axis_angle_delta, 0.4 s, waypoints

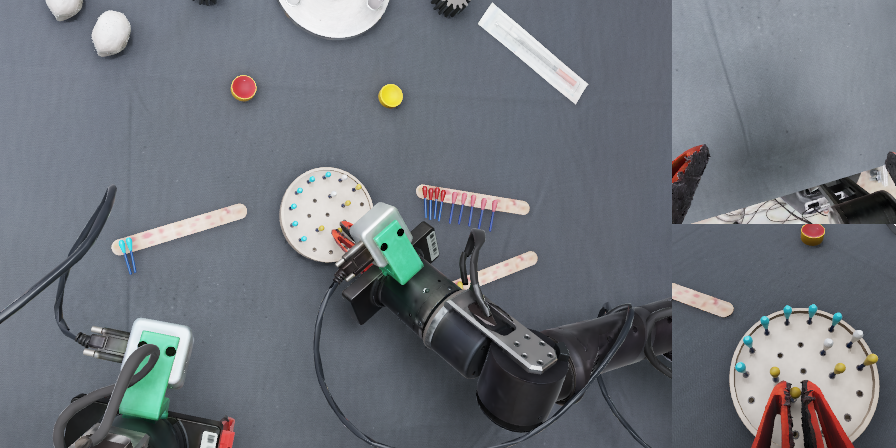R 352 14 49, 60 47 -65, 63 -78 1, 4. L 198 193 122, 11 -23 -97, -23 -95 20, 99. Camera 300 191 719, 9 -24 -97, -3 -97 24

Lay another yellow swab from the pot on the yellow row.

right position: -0.1 -0.9 3.0; rotation: -0.37 0.88 -0.30 2.9; gripper: 0.0
